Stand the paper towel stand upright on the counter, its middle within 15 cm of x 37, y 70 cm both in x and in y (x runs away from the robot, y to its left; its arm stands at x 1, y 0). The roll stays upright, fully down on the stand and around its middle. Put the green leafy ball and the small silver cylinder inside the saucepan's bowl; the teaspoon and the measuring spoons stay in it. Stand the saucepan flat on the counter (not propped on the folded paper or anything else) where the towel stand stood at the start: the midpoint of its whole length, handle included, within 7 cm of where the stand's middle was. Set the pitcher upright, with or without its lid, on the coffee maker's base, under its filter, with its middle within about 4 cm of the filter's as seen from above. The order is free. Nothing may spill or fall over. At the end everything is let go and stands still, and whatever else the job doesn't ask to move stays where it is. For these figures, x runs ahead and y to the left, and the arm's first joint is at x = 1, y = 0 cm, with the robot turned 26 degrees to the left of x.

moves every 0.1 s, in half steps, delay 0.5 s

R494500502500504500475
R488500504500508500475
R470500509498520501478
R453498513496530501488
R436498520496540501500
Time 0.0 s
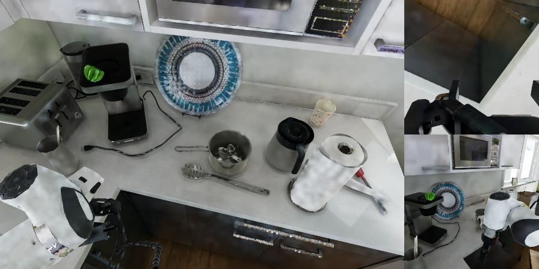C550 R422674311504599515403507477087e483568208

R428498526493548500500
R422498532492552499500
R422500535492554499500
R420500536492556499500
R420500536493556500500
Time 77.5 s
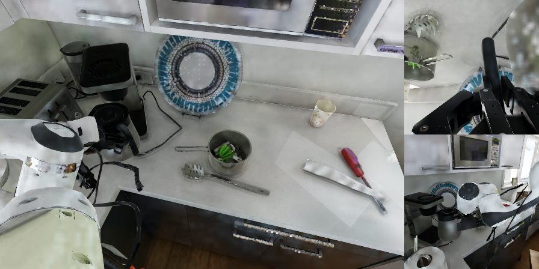C550 R438645364545571554420506559019e477572234

R460510537505496497490
R470506531505496497490
R477506526
R484504523
R486506522
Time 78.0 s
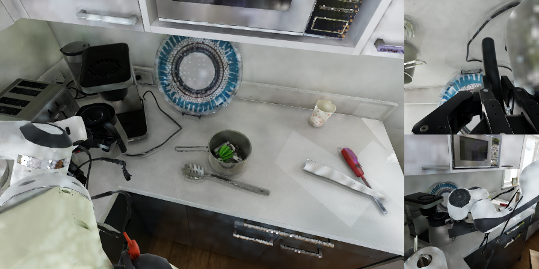C550 R426649370541571557416505554019e474575242

R487506519
R488506518
R491506516
R495506513
R498502511
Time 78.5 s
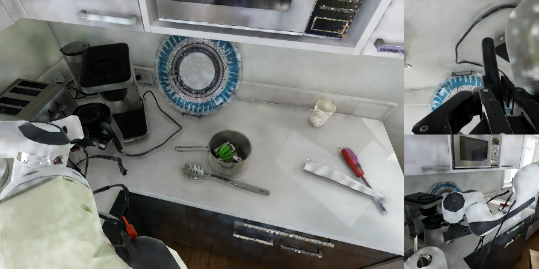C550 R421652373540571558415504553019e472577247

R499498508
R499494508
R499492508
R499492508
R500492507
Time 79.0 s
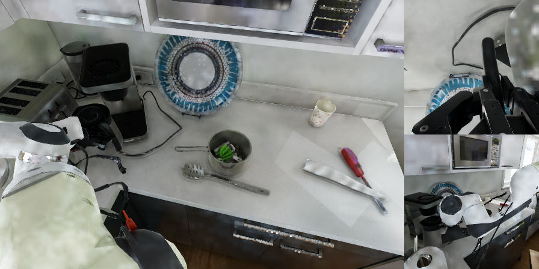C550 R420654374540571558415504553019e471578249

R500494507
R501498504
hold
hold
hold
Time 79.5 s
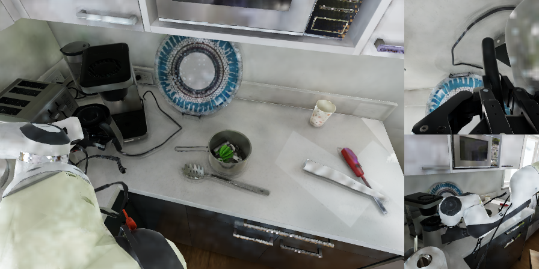C550 R420654375540570559415504553019e471578249

hold
hold
hold
hold
hold
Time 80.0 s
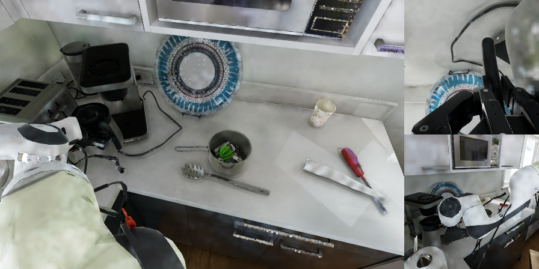C550 R420653375541569559415505553019e471579250

hold
R500502500
R500506503
R502514506
R501520509
R502526510
R502528513
R500528514
R499526516
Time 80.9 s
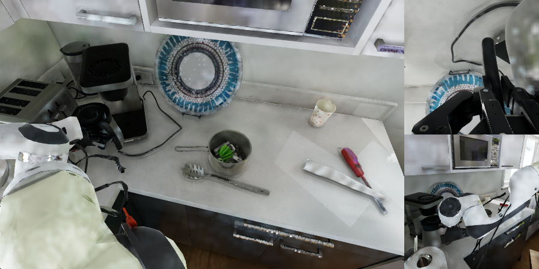C550 R420654375541569559415505553019e471579250

R497526517
R497524517501498504490
R498520521
R499520523
R501520529
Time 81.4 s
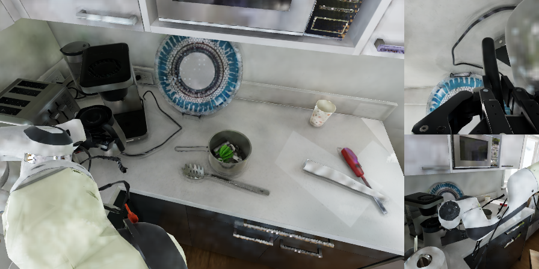C550 R421658376542569558416506554019e470580252

R500518532
R501518533
R502518535
R502516535
R502516535497494502490
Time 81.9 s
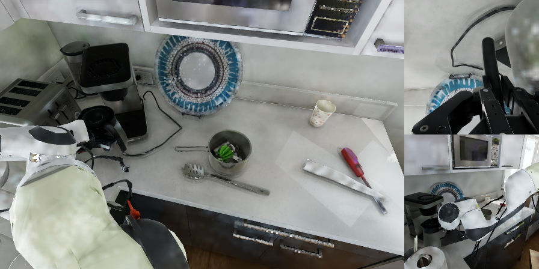C550 R422660378542569559416506554019e470581254

R502516535497494502490
R502516535496494501490
R502514535496494501490
R502516535496494501490
R502516535497494500490
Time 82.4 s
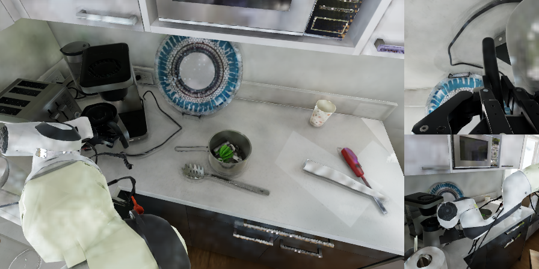C550 R423660383542569559417504555019e470582256

R501516533497494500490
R500516534497492500490
R500516534496492501490
R501516536496492501490
R501516536496494501490
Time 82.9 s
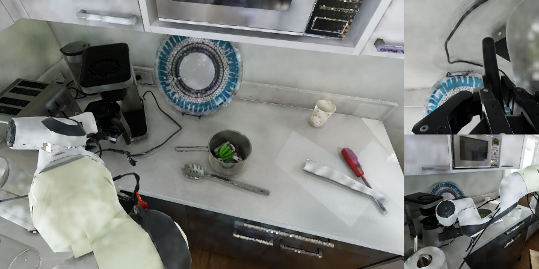C550 R425660387542569558417504555019e470584259

R501516536496494501490
R501516536496494501490
R500516534496494501490
R501518533496494501490
R501518533496492501490
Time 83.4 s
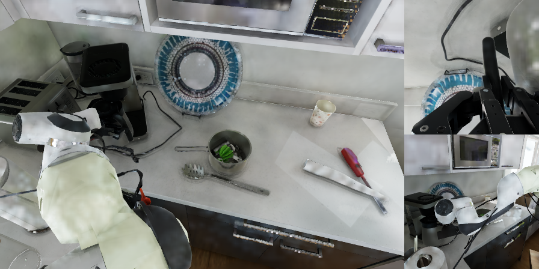C550 R427660392542569559417504555019e470586261

R501518533496492501490
R500518534496492501490
R500518534496494501490
R498518533497494502490
R497518534497494502490
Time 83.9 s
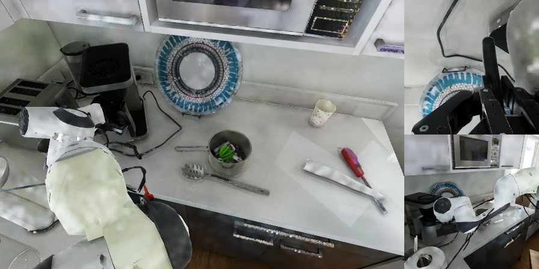C550 R428660396542569558417504555019e470588264

R497518534496494501490
R498518533496492501490
R497518527496492501490
R496520525496494501490
R496520529497494502490
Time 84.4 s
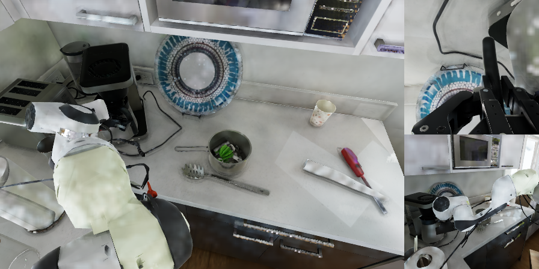C550 R430660401542569559417504555019e470590267

R497522531497494502490
R500522534497494502490
R499524537
R499524537
R501524536
